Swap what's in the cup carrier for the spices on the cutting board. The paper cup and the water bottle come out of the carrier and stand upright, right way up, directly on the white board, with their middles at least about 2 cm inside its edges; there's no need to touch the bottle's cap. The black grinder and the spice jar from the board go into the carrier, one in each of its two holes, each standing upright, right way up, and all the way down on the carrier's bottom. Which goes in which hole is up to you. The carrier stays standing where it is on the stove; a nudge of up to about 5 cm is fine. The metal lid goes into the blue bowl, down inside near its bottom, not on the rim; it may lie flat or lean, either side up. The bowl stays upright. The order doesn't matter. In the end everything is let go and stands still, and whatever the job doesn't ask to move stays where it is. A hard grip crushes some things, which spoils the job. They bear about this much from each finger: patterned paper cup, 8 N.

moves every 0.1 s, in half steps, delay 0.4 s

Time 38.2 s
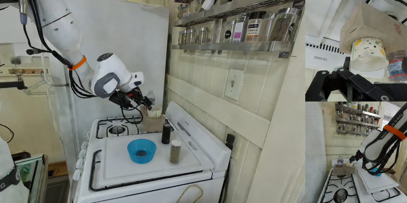C520 R494578449546577544431500572081e400467359

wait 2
R498502498
R498502498
R496504498
R496504498
R496504498
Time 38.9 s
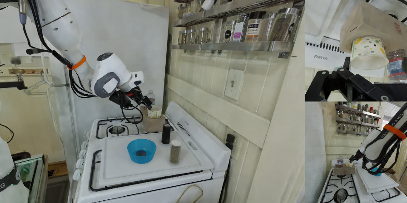C520 R494577449547577544431500572081e399467359

R498502498
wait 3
R512520510
R524542522
R538558534
R548564546
R548552544
R550544544
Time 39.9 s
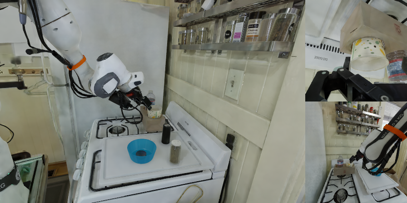C520 R493578448546577544431500572081e400467359

R548536542
R546528540
R540522534
R536518530
